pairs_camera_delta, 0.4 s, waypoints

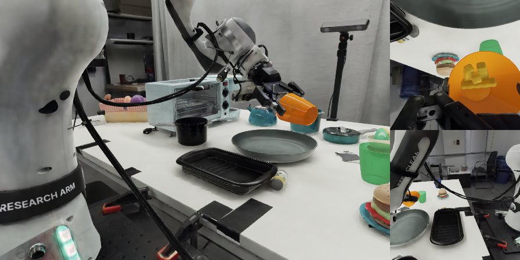R 265 -52 665, 39 73 -57, 90 -17 40, 77. Camera 279, -4 -96 -26

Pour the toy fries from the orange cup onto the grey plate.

position x=+5 y=-6 z=+8 rotation rx=-22.1 ry=-0.1 rz=-10.2 grip=-40
